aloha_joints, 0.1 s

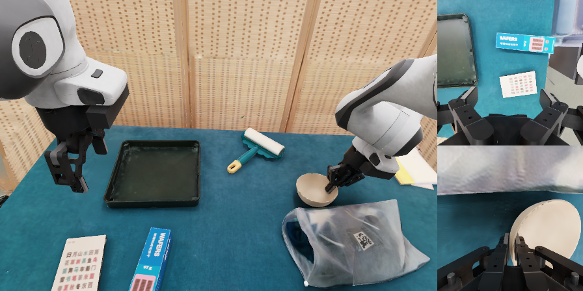R joints -9 33 -3 -111 27 132 90, 577 -312 44, -7 34 -94, -22 91 34, 6. L joints 0 -41 -1 -153 0 113 44, 335 252 319, 2 1 -100, -100 -1 -2, 85. Camera 8 16 670, 76 3 -65, 6 -100 3
[0.006, -0.719, -0.009, -2.665, 0.005, 1.969, 0.773, 1.00, -0.152, 0.570, -0.054, -1.945, 0.476, 2.308, 1.566, 0.08]

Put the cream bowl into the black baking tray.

[0.006, -0.719, -0.009, -2.665, 0.005, 1.969, 0.773, 1.00, -0.146, 0.512, -0.065, -1.955, 0.457, 2.260, 1.592, 0.00]
